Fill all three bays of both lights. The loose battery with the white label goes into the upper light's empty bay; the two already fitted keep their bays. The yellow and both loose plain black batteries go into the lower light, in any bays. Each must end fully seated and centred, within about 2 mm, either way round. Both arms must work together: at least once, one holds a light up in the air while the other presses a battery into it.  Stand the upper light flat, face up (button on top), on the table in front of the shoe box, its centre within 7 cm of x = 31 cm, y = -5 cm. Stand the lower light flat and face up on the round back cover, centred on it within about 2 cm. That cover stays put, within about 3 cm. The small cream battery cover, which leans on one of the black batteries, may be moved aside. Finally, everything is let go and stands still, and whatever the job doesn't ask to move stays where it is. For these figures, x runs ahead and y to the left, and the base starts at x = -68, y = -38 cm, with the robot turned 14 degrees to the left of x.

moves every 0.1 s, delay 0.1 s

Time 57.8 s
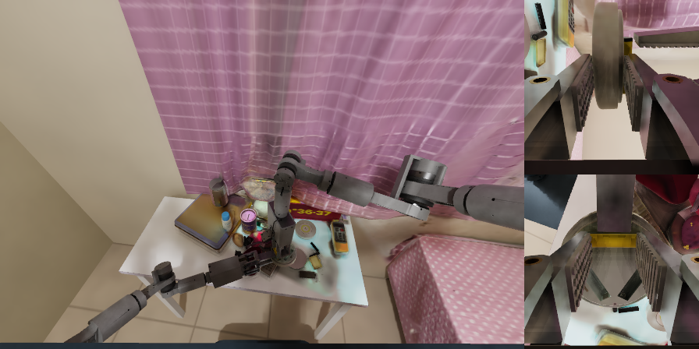C543 R514670338502600498465502594031e585595327 L511676336595500532500400500021e403636257 E500543

R501504500
R500503500
R500505500
R500505500
R501505500
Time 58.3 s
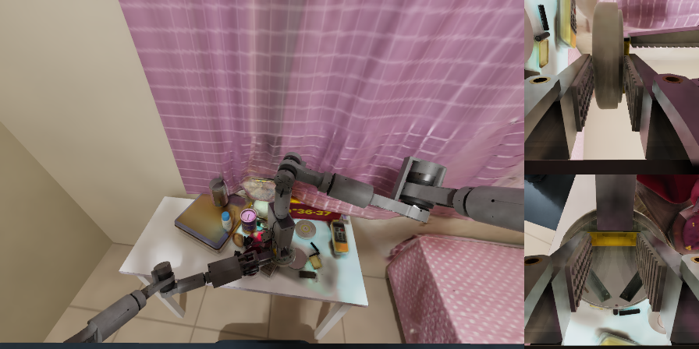C543 R514672338501600498466502594031e586596326 L510677336595500532500400500021e402636257 E500543

R501505499
R500505499
R500503500
Re500496503
hold
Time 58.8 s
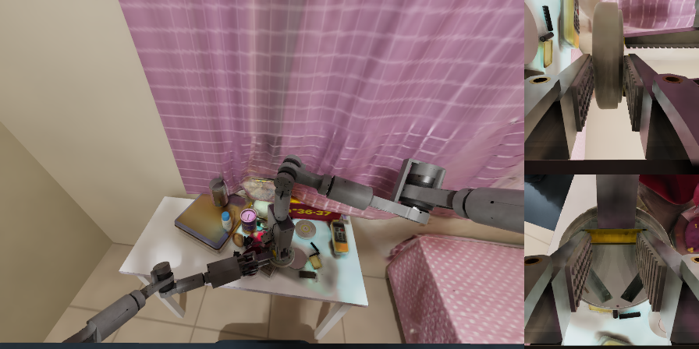C543 R514674338501600498466502594031e586596326 L509678336595501532501400501020e402636257 E500543

hold
hold
hold
R502490501
R503480501500501499500
R514481509500510500500
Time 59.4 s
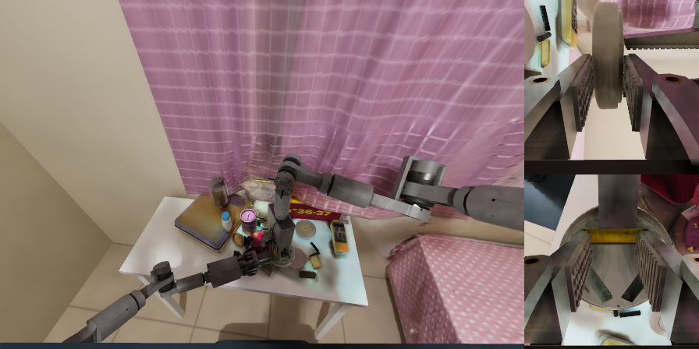C543 R515672338502600498466502594031e587595327 L510677336595500532500400500020e402636257 E500543

R525485516501518500500
R536492522501523500496
R540498524500525500500
R541502524500527500494
R540505524500528500500
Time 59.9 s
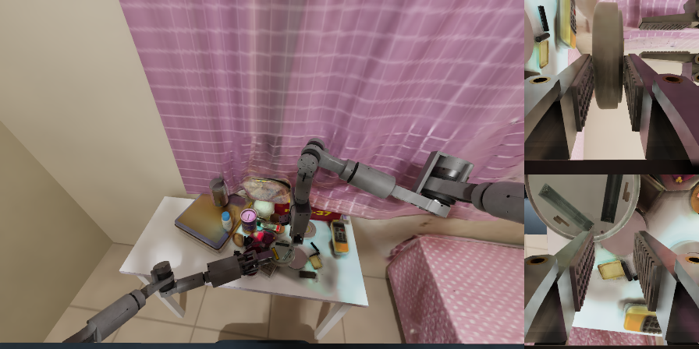C543 R530667347501600498504502600027e599595329 L510676336595500532500400500020e402636257 E500543

R537514521500527500500
R533522518500527499500
R529531515500528499500
R524536513500527500500
R522539511500527500500e505522481
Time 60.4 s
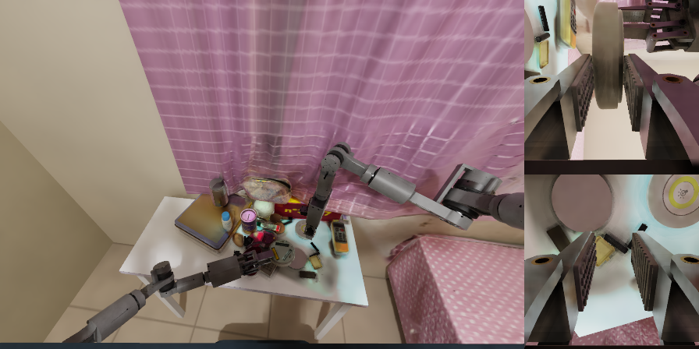C543 R547677357500600498553502585025e610600324 L510676336595500532500400500020e402636257 E500543

R522540510500527499500e501522481
R515534507500522500500
R510529503499518500500
R506520502499513500500
R501513500500508500500
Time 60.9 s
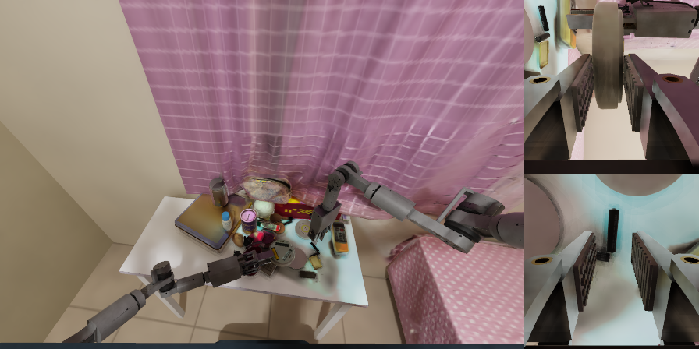C543 R556695362501600498583501555025e612609316 L510676337595500532500400500020e402636257 E500543

R500506499500503500500
R500502499
hold
hold
hold
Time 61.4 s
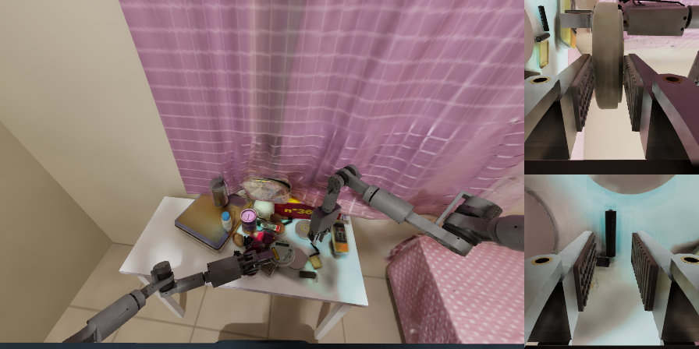C543 R556698362501600498586501551025e610610315 L510677337595500532500400500020e402636257 E500543

R499511498
R499523497501501501500
R500523497
R501519498
R500511499
R499506499
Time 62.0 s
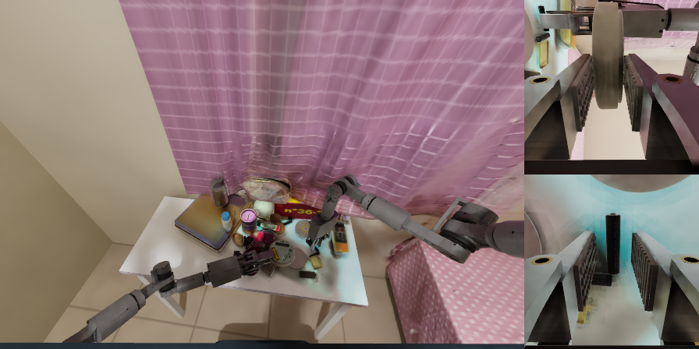C543 R556707362499600498587501550025e609613313 L510677337595500532500400500020e402636257 E500543

R500503500500500500495
R500501500500500500495
R500500500500500500491
R500499500500500500491
R500499500500500500492
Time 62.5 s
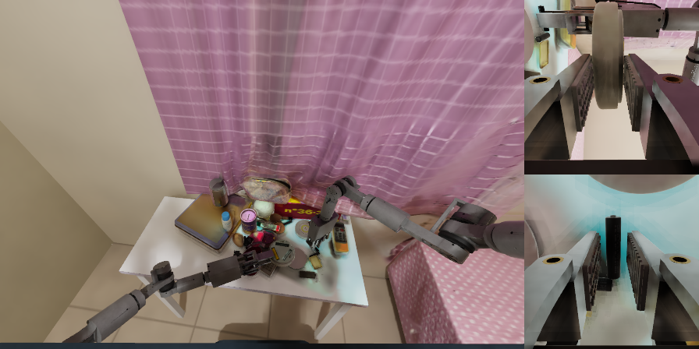C543 R556708362499600499587501550015e608613312 L510677337595500532500400500020e402636257 E500543

hold
hold
hold
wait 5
R499488499500499500500
R498475498500497500500
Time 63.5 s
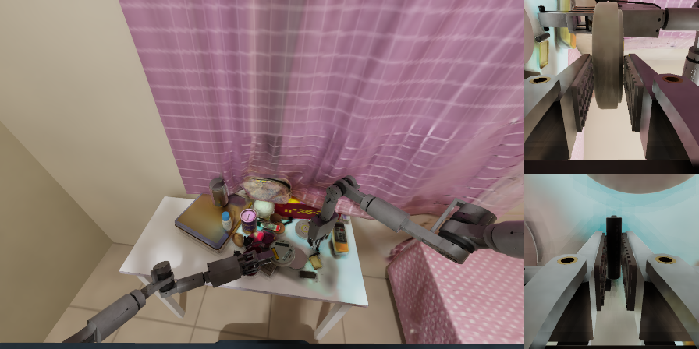C543 R556707361499600499586501550010e609612313 L510677337595500532500400500021e402636257 E500543

R491461498500490500500
R485453495500483499500
R479448496501479500500
R479449495500478500500
R478451494500477500500
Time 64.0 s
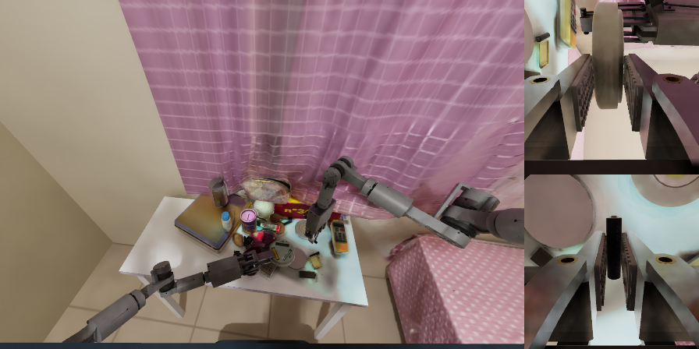C543 R549685358500600497570502571010e609606319 L510677337595500532500400500021e402636257 E500543

R476452493500477500500
R469464489500477500500
R462477487501477500500e469491508
R454487482500476500500e460494504
R449496481500477500500
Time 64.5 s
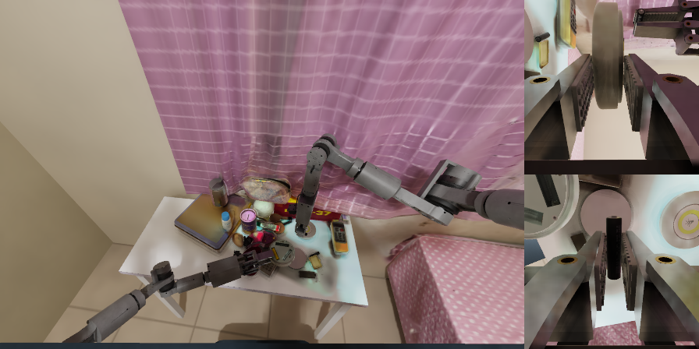C543 R535667353502600498537502593010e600598327 L510677337595500532500400500021e402636257 E500543

R467504486500487500500
R485510493
R496509497
R497505497
R499502499
